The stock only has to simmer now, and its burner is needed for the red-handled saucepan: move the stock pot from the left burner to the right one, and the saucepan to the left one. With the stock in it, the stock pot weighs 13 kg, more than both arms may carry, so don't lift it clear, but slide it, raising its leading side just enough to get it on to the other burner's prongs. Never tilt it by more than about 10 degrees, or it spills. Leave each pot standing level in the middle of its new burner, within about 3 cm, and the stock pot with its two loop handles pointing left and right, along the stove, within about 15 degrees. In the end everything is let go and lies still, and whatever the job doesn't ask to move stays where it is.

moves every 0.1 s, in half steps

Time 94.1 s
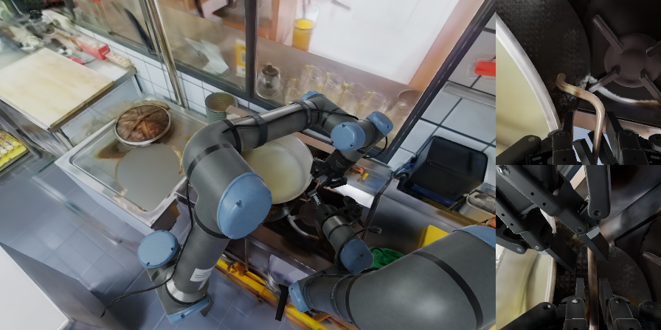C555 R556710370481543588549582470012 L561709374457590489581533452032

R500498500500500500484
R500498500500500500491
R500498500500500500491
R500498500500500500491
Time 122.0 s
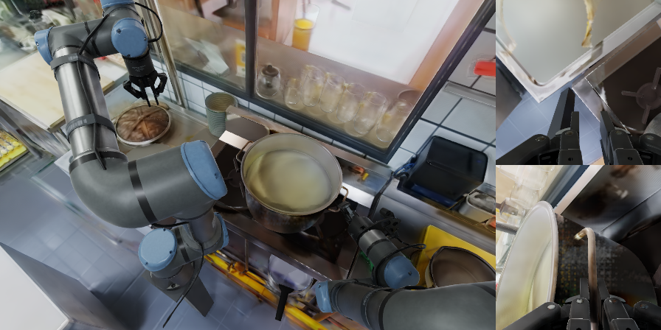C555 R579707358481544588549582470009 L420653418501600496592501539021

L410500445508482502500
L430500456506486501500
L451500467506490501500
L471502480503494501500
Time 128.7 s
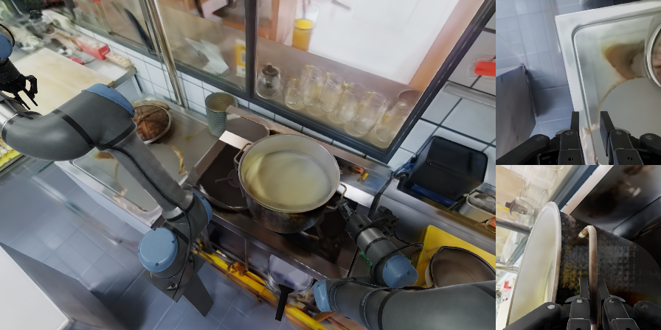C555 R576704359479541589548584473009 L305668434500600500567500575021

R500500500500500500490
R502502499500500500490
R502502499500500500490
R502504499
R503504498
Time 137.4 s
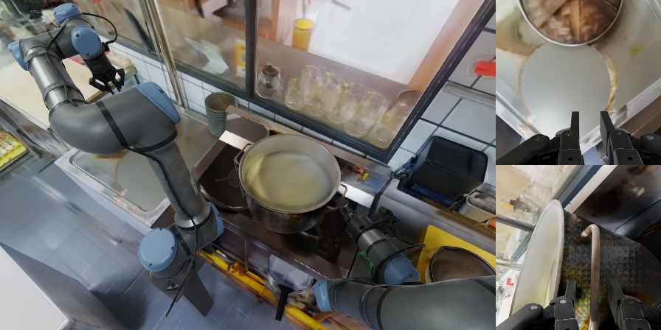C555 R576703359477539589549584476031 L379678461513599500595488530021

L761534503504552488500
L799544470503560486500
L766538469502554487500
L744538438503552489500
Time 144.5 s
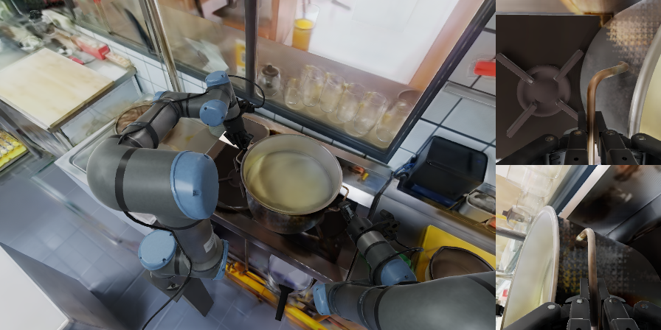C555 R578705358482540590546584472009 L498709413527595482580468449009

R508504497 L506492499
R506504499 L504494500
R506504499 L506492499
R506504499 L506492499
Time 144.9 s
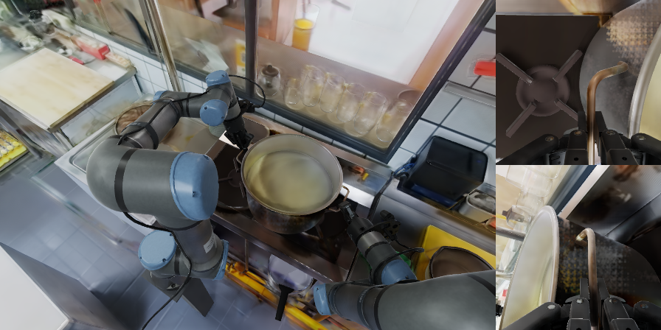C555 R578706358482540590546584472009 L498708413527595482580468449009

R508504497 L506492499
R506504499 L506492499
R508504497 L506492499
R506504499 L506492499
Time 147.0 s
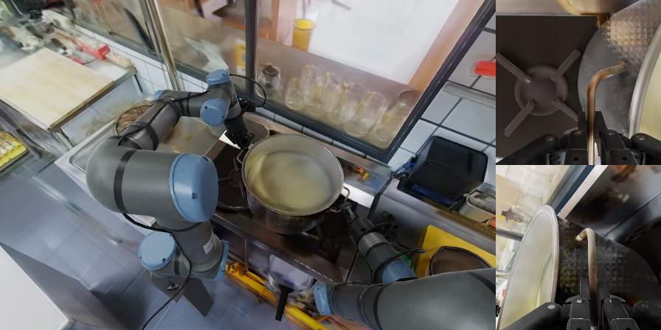C555 R579706358482540590546584472009 L499707413527595482580468449009

R508500497 L508498497
R508500497 L507498496
R510500496 L508498495
R510500496 L507500493
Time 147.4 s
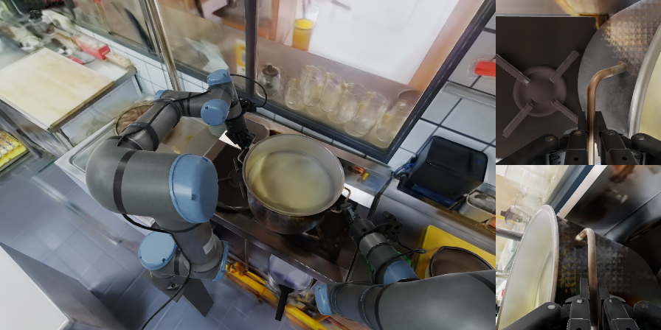C555 R580706357482540590546584471009 L500707412527595483580468449009

R511498495 L509500492
R510498496 L507500493
R511498495 L509500492
R510498496 L508500495
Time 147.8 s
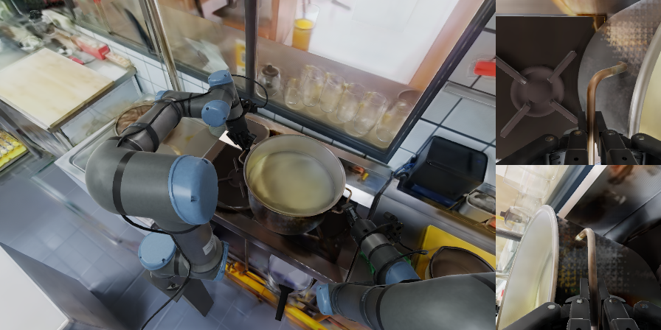C555 R581706357482541590546584471009 L501707412527595483580468449009

R511498495 L510500494
R510498496 L510500494
R510498496 L509500492
R510496496 L507500493
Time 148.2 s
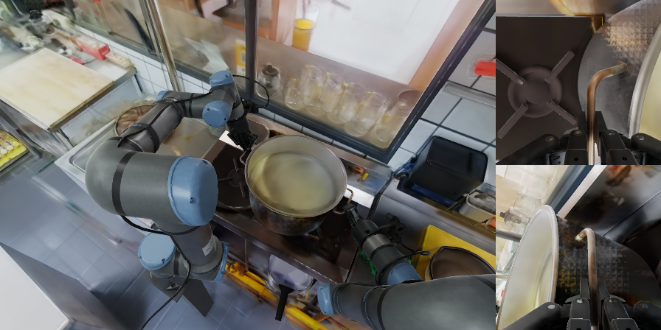C555 R582706356482541590546584471009 L502707411527595483580468449009

R510496496 L509500492
R510496496 L509500492
R510496496 L509500492
R510496496 L509500492
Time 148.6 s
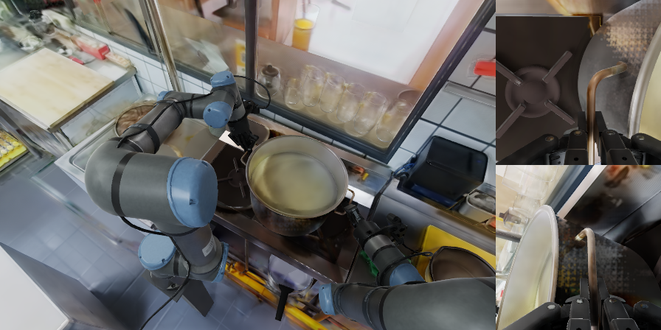C555 R583706355482541590546584471009 L503707411527595483580468449009

R510496496 L509500492
R510496496 L510500494
R510496496 L510500494
R510494496 L509500492
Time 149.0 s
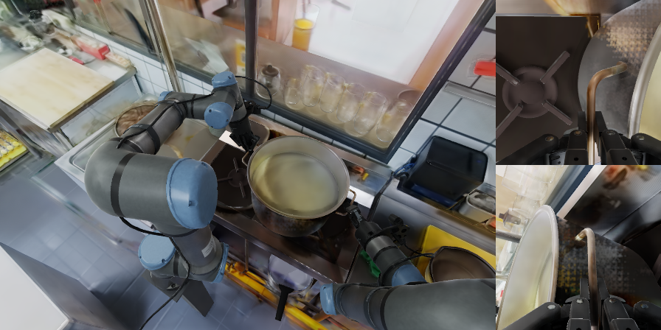C555 R584706355482541590546584471009 L504707410527595483580468449009

R510494496 L509500492
R500500500500500500491 L500500500
L500500500
R492502505
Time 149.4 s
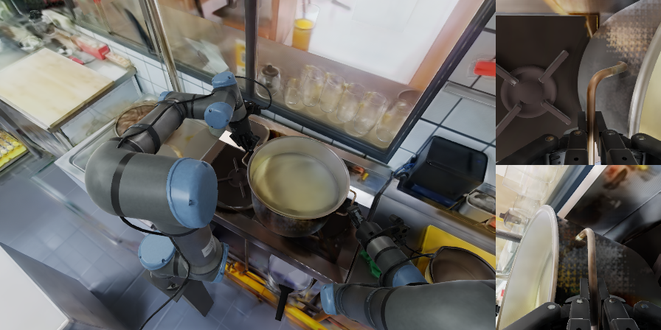C555 R584706355482541590546584471009 L504707410528594482580467449009

R492502505
R492502503
R494502499 L494498506
R487502506 L493498504
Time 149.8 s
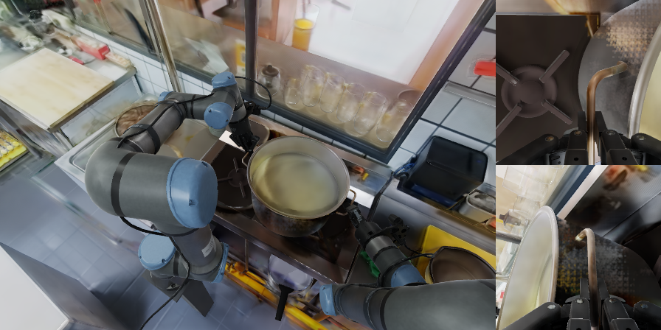C555 R584706355483541590546584471009 L503708410528594482579467449009

R489500505 L486498511
R492500503 L479496515
R497500499 L477496519
L472494522
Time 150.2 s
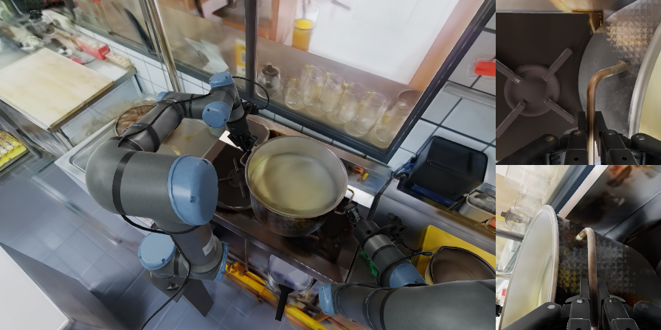C555 R582705355482541590546584471009 L502708410528594481579467449009

R496502505 L466492528
R486502508 L456492535
R487502510 L462492533
R495508503 L470488531
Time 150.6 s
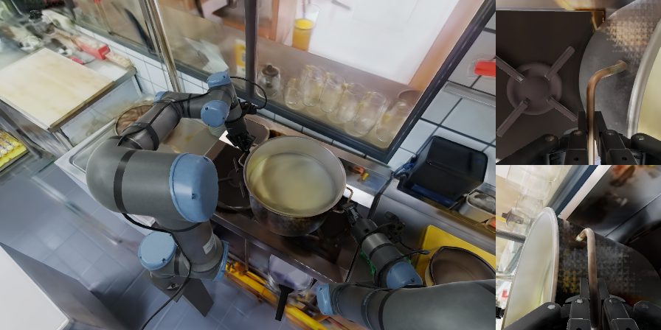C555 R581705357483540590546584471009 L500708411528594480579466449009

R497508502 L473490529
R500510500 L476486529
R498510501498500501523 L476486529504500500523
R500510500496500500523 L477486528504500500523
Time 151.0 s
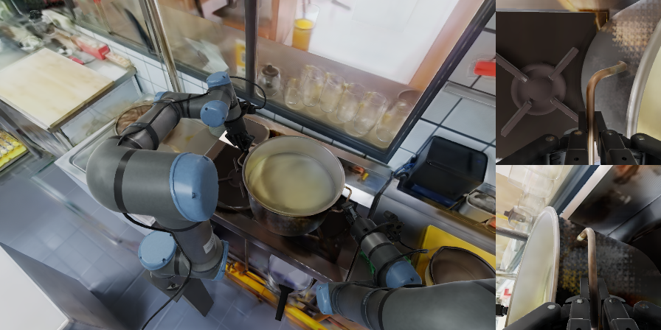C555 R580704357482540590546584472014 L499708412528594481579466449014

R500500500500500500523 L500500500500500500524
R500500500500500500513 L500500500500500500513
R496490500 L510504486
L498494501
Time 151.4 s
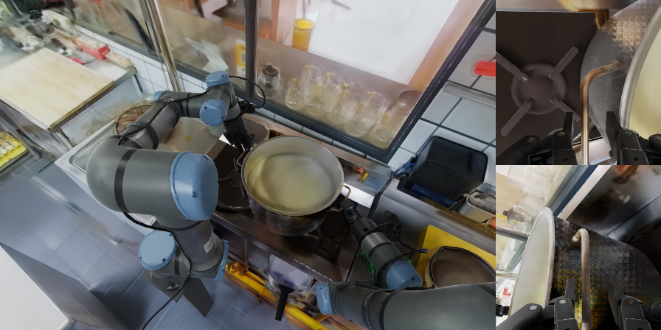C555 R580704357482540590546584472032 L499708412528594480579466449032

hold
hold
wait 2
R497494502500502500492 L499500503497500495489
R497492502500504500492 L498502504496500490489
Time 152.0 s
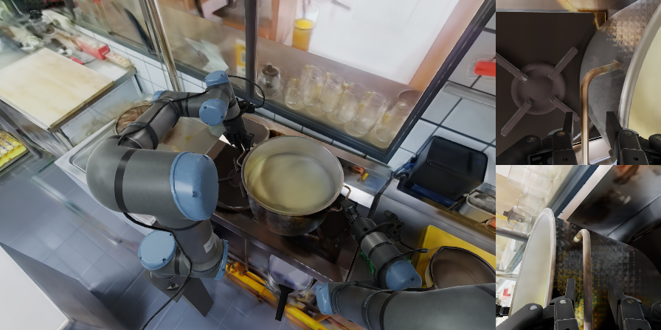C555 R580704357482540590546584472028 L499708412530593480578464449027

R497492502500504500492 L498502504495500489489
R498498501492496495500 L498506501496500490500
R500500500483488492500 L499508498495500492500
R501500502479482489500 L501510497497500495500
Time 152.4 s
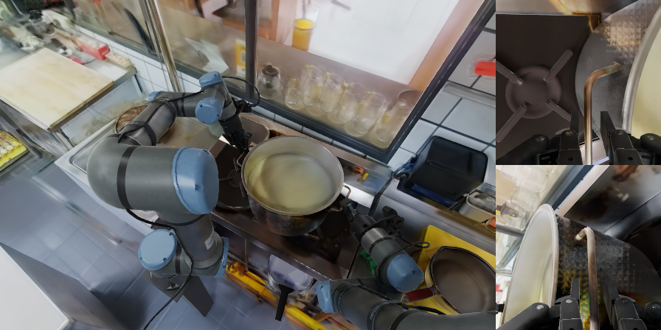C555 R579703357481547586550580468024 L498709412535591478576458450022

R503500501478482490500 L502510496
R504502502478484490500 L502510496
R504500502479486489500 L503508498
R501502502486490492500 L503508498
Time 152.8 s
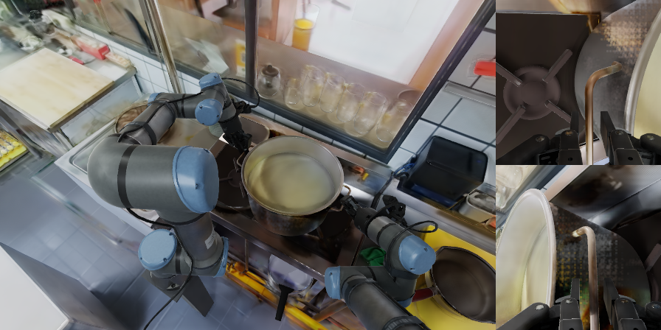C555 R580704358476559577558572463024 L499710412536591478576458450022

R501502502487490494500 L503508498
R503502501485492495500 L502508496
R504500502484490493500 L502508496
R503500501479490492500 L502506499
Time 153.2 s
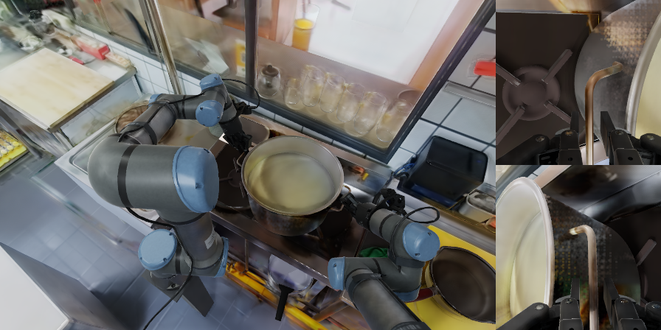C555 R580704358474567569563566460024 L499710412536591478576458450022

R504500502476488491500
R504500502473486491500
R504502502476486491500
R503502501474488492500
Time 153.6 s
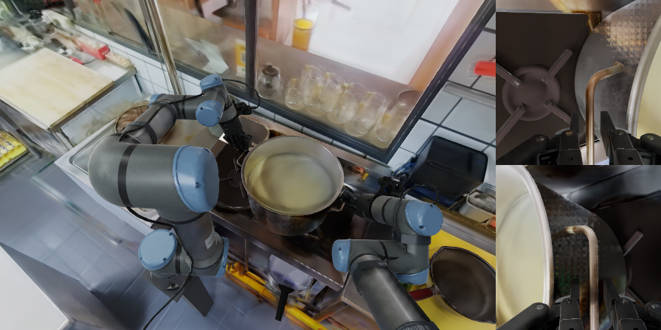C555 R580705358473578556570556456024 L499711412536591478576458450022

R504500500474490492500
R506500501473490491500
R504504502473490491500
R501504502481494495500
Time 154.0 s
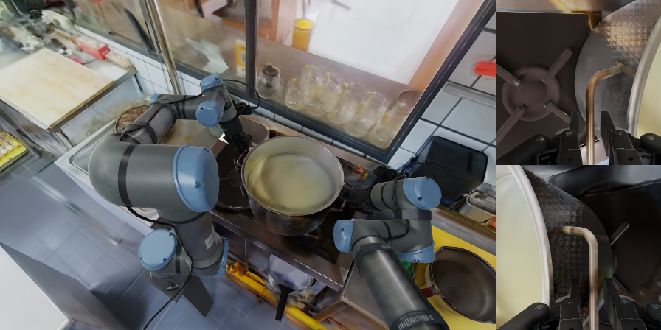C555 R581705358474588539576543452024 L499711412536591477576458450022

R501502502492498498500
hold
hold
hold
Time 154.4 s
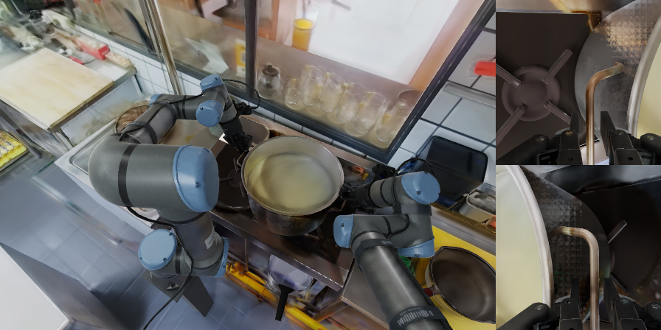C555 R581705358475589537576542451024 L499711412536591477576458450022

hold
R500502500500500500476
R502502499500500500476
R502502499500500500476
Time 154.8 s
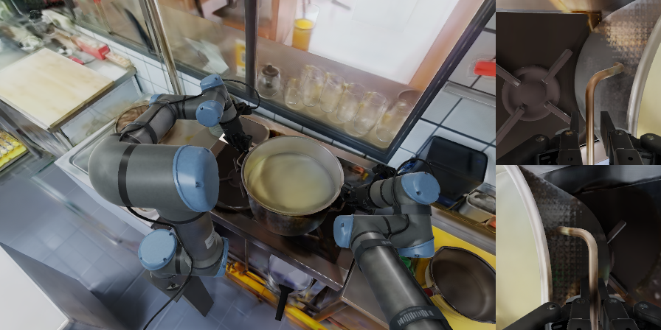C555 R581705358475589537576542451009 L499711412536591477576458450022

R500500500500498500491
R500500500500498500491
R500500500500500500491
hold
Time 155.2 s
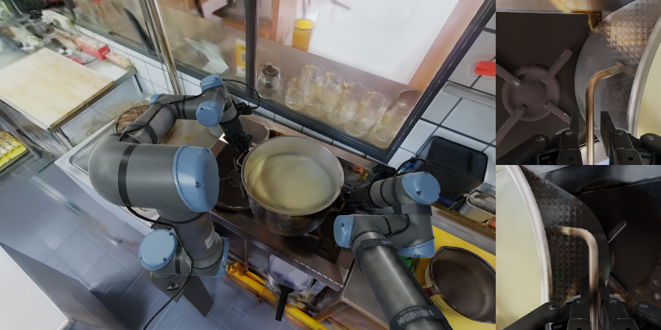C555 R581705358475589537577542452009 L499711412536591477576458450022

hold
hold
R502502499
R502502499
R502504496
